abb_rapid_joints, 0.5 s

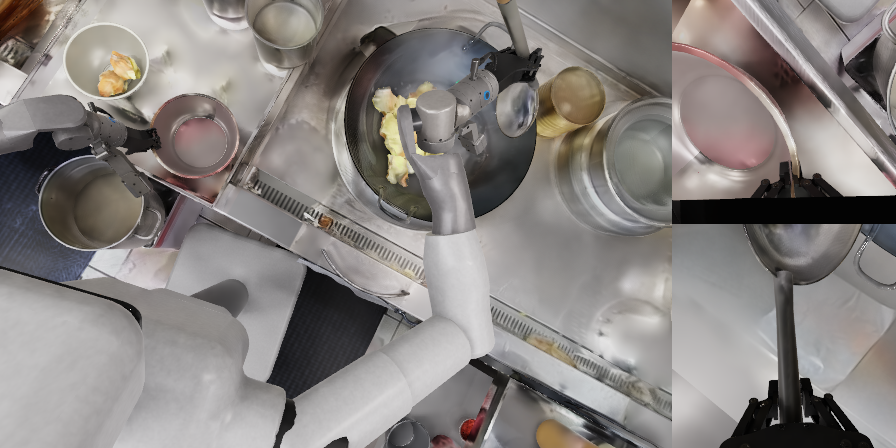R joints 58 45 -54 -83 -126 -46 51, 672 -418 415, 82 -53 -21, 32 73 -60, 21. L joints -58 69 97 -107 25 0 -43, 347 245 55, 20 -21 -96, -65 71 -29, 2. Camera 202 -133 993, 12 -10 -99, 32 -94 14
T_ROB_R: MoveAbsJ [58.2,45.4,-53.7,-83.1,-126.2,-46.0,50.6], vmax, fine, tool0;
T_ROB_R: g_MoveTo 20.6;
T_ROB_L: MoveAbsJ [-58.5,68.8,97.4,-107.5,25.0,-0.4,-42.8], vmax, fine, tool0;
T_ROB_L: g_MoveTo 2.2;

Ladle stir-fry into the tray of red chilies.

T_ROB_R: g_MoveTo 0.0;
T_ROB_L: MoveAbsJ [-67.1,67.7,91.6,-117.9,17.4,5.9,-58.4], vmax, fine, tool0;
T_ROB_L: g_MoveTo 0.0;
